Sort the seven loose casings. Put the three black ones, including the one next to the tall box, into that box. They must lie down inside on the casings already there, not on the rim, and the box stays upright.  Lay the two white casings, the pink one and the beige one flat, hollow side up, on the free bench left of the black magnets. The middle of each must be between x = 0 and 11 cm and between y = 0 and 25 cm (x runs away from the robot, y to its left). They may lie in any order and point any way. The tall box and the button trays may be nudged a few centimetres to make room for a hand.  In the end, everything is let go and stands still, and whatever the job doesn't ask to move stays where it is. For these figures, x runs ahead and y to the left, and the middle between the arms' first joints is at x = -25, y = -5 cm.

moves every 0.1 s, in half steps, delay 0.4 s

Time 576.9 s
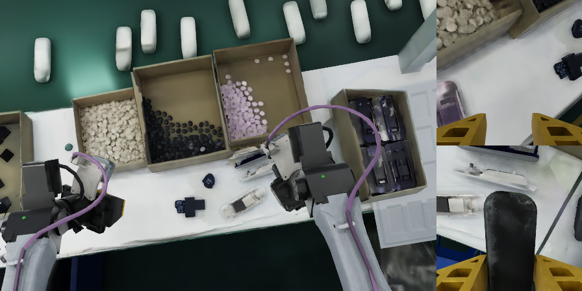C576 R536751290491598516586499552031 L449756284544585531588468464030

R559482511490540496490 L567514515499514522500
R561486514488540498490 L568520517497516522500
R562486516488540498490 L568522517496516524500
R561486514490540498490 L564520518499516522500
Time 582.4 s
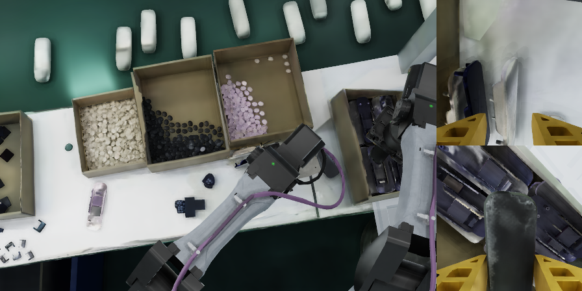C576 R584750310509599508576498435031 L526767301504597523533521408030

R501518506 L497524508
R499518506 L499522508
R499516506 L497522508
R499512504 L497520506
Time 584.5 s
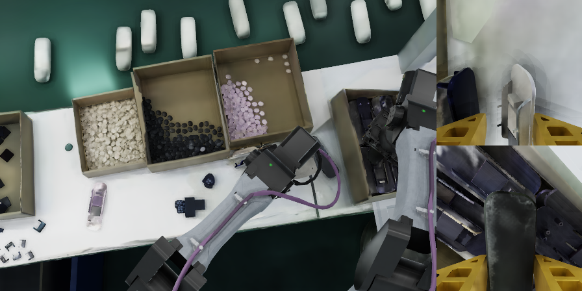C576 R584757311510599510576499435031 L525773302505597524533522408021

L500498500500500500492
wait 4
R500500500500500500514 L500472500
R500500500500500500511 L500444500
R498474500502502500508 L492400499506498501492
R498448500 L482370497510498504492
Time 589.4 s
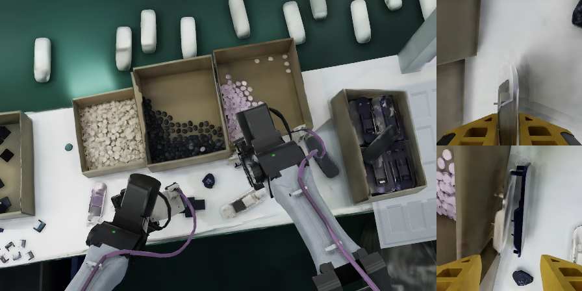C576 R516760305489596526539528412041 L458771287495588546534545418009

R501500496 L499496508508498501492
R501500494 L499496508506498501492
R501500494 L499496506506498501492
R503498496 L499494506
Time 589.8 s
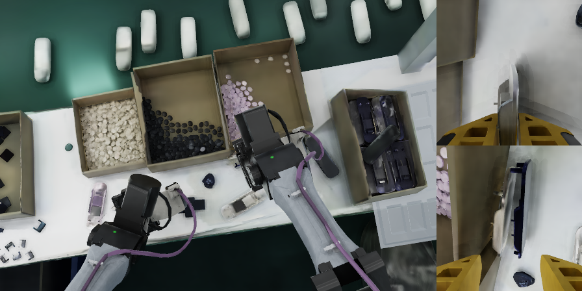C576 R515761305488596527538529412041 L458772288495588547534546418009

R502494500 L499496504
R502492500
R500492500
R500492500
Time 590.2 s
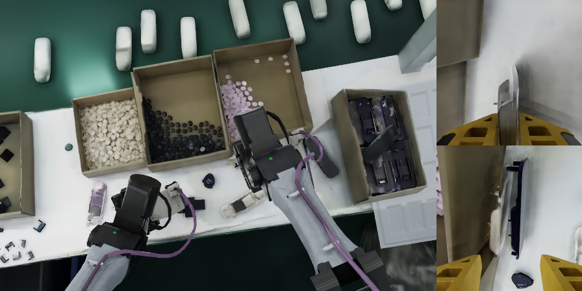C576 R515762304489596526538528412041 L458772288494587549535548419009

R500492502
R500494500
hold
hold
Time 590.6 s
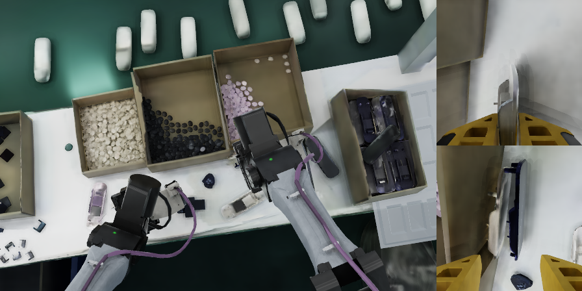C576 R516762304490596527538529412041 L457772289494586550535549420009

hold
hold
R494518499500500502483
R490532500500500500483
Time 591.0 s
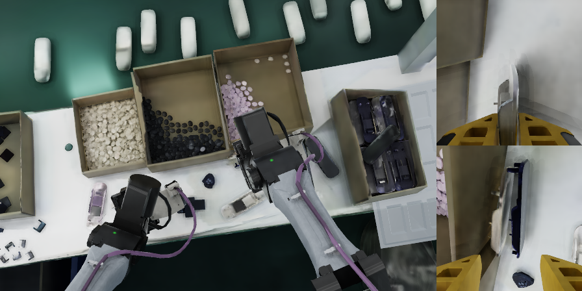C576 R516761304489595528538530412041 L457772289494586550535549420009

R488536500500500500491
R489538502
R495540505
R499546504
R499546504
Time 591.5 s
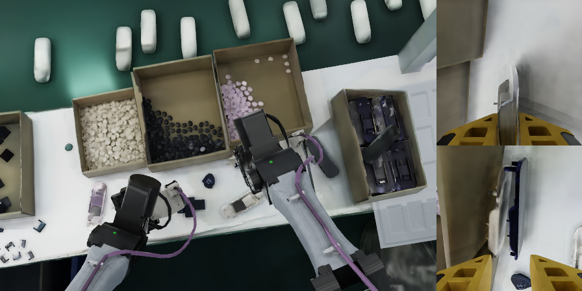C576 R515762304489595528538530412025 L457772289494586550535549420009

R500546502
R500544502
R500544502
R500542500
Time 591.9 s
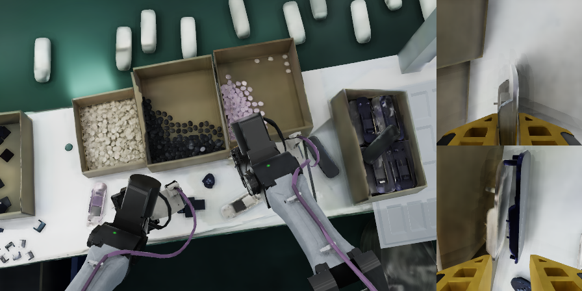C576 R514765304488595530538532413025 L457772289494586550535549420009

R500538500
R500532498494500499500
R500528500494500499500
R500528498494500499500
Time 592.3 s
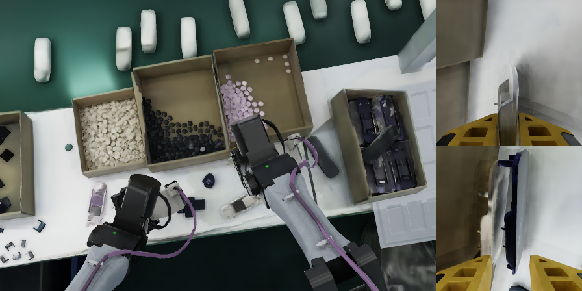C576 R514767304488595530538532413025 L457772289494586550535549420009

R501528496492500497500
R501528496492500497500
R503524496494500499500
R500512498
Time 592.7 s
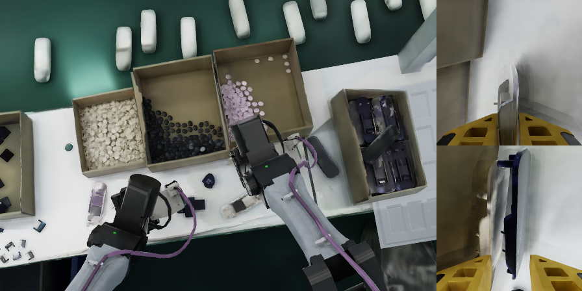C576 R514768305488594530538533413025 L457772289494586550535549420009

R500504500
hold
hold
hold
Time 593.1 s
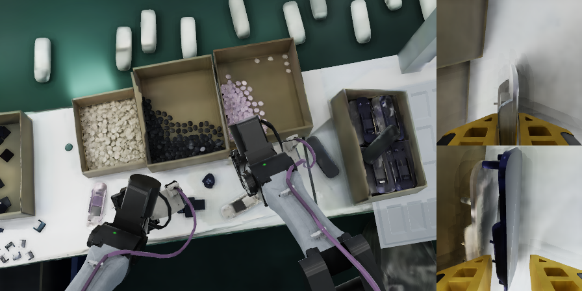C576 R514771304489595528538530412025 L457772289494586550535549420009

R500502502500500500475
R498502500500500500476
R498500498498500500492
R500498498498500500493
R500498498498500500493
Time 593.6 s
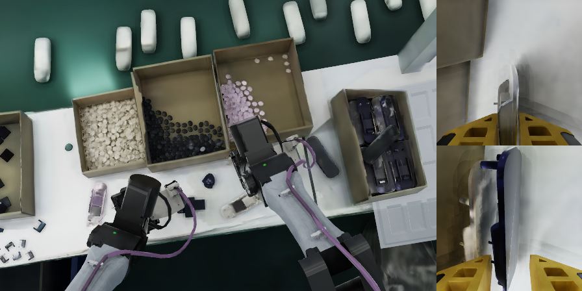C576 R514772304489595528538530412017 L457772289494586550535549420009

R500498498498500500493
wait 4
R503472496500498500493 L504482488498500502522
R505444495 L506462477498502502522
R511416494504492503493 L520452477496502501517
R512390498507488505493 L535452483495502503500
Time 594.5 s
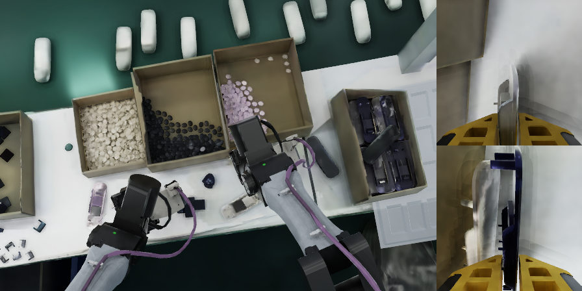C576 R514772304489595528538530413008 L457772289494586550535549420009

R516378499511484506493 L544458493491502505500
R532384501511484506493 L550458504493500507500
R547398497508480503493 L553462511493498507500
R555408497506480503493 L557472511491498509500
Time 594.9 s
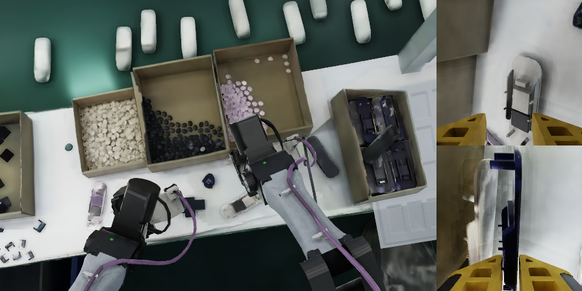C576 R514770303489596526538528412008 L458767287494586550535549420030

R564418502508478503493 L559488513486498510500
R568426505510476504493 L558498515486498510500
R572432507510474504493 L560500520488498510500
R571436511510474504493 L561500522488498510500
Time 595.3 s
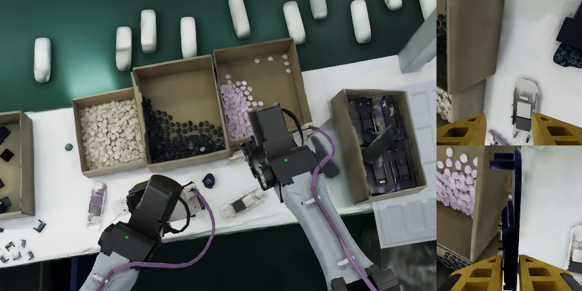C576 R520753305485594530542533415008 L468759287497587550533548419030

R570438515512472504493 L563498524490498511500
R568446515512472504493 L563500524490498511500
R570456515510472504493 L561502522490498511500
R570464517508472503493 L564504520488500512500
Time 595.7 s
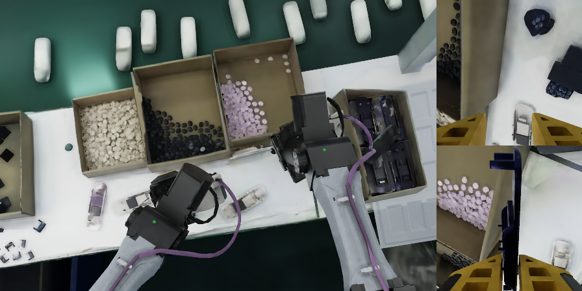C576 R531747307482594529545534417008 L478756290496588546532545417030

R568468517505474505493 L562506520488500512500
R568466517505474505493 L562510520488500512500
R568462517507474505493 L560516518488500514500
R567462515507474505493 L560520518488500514500
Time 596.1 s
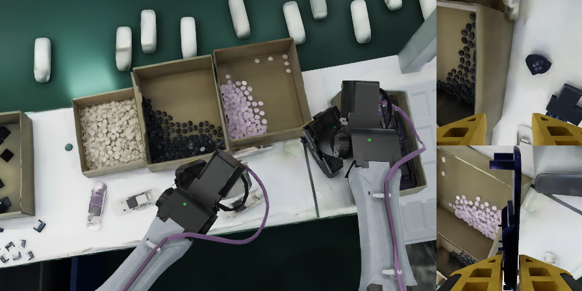C576 R546739312478592533550539423008 L490753295496590544531543415030

R569472513507472505493 L557532513488500514500
R567482513507472505493 L551540510488500514500
R561488510505474507493 L541546507485500516500
R540490504505476507493 L528542504487500516500
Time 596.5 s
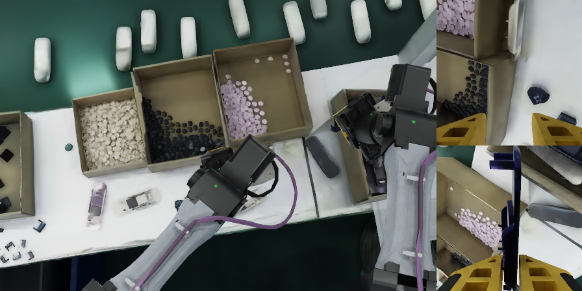C576 R560734316475591533554542427008 L502751300496591542530541414030

R518504501505478505493 L516548499490502515500
R503514496505480505493 L509552493490502515500
R500522498507482505493 L509554495490502513500
R502528498505486507493 L512556498492502511500
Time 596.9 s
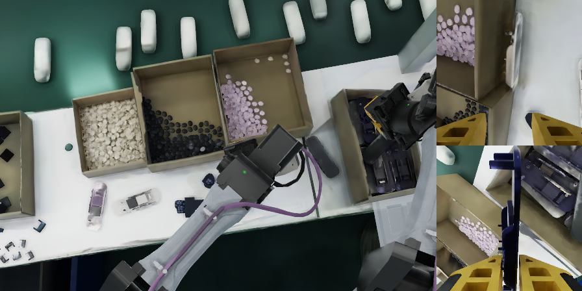C576 R573733320471590533559544432008 L512753304495592539529539413030

R504530499503488507493 L512550498492502511500
R505526505505490505493 L512544498494502509500
R505522507508490503493 L512542500495502507500
R505520507510492504493 L512542498494502509500
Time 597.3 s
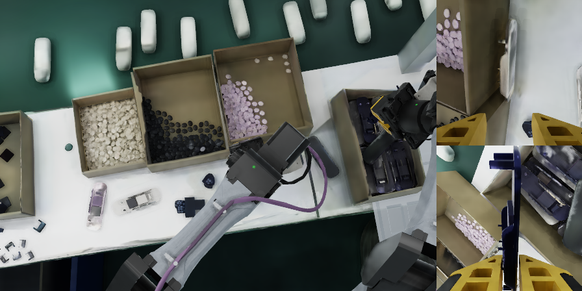C576 R575735320468589532563545437008 L513757305493593537528537412030

R507520509510492502493 L512544498495502507500
R507518509508492501493 L512544498495502507500
R504512511508494501493 L509538495495502507500
R503508509508494503493 L509536495495502507500
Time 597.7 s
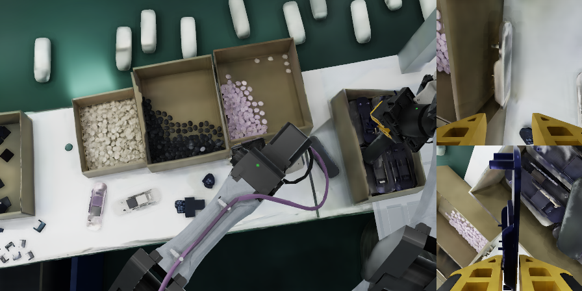C576 R576739319465589529564546438008 L514759305492593536528536411030

R503504509508496503493 L509534495495504507500
R503504507508496503493 L509534497495504507500
R503504507508496501493 L509532497495504507500
R501504506506496501493 L509532497495504507500
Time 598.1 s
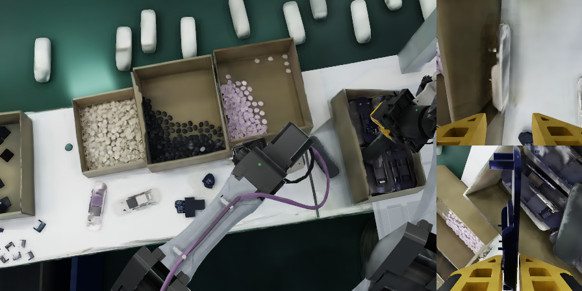C576 R576741319465589529565546439008 L515761305492593535528536411030

R499502504 L507528495495502507500
R499498504 L501516492497502506500
L499502496
L496496499
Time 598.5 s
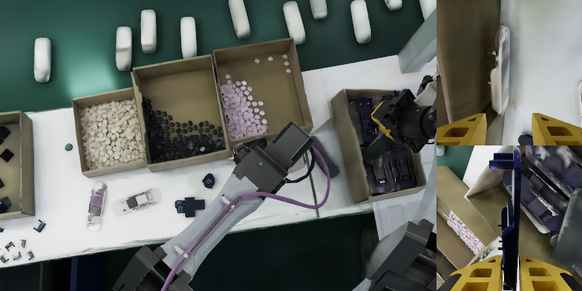C576 R577741320464588531565548441008 L515762305492593535528536411030

L494496501
L494496501
L496496501
L496496501
